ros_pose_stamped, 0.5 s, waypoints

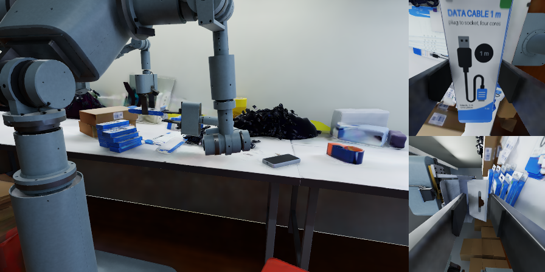R 413 -51 164, -1 100 4, 2 4 -100, 33. L 415 36 186, 1 0 -100, -100 -1 -1, 62. Camera -647 -542 382, 93 26 -26, 27 -96 0
right_pose: {position: {x: 0.4134, y: -0.0509, z: 0.1640}, orientation: {x: -0.692, y: -0.009, z: -0.002, w: 0.722}}
right_gripper: {position: 0.0334}
left_pose: {position: {x: 0.4147, y: 0.0355, z: 0.1858}, orientation: {x: -0.712, y: 0.702, z: -0.001, w: 0.002}}
left_gripper: {position: 0.0616}

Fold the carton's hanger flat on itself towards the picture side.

right_pose: {position: {x: 0.4148, y: -0.0594, z: 0.1780}, orientation: {x: -0.694, y: -0.009, z: -0.004, w: 0.720}}
right_gripper: {position: 0.0237}
left_pose: {position: {x: 0.4153, y: 0.0351, z: 0.1860}, orientation: {x: -0.712, y: 0.702, z: -0.003, w: 0.002}}
left_gripper: {position: 0.0481}
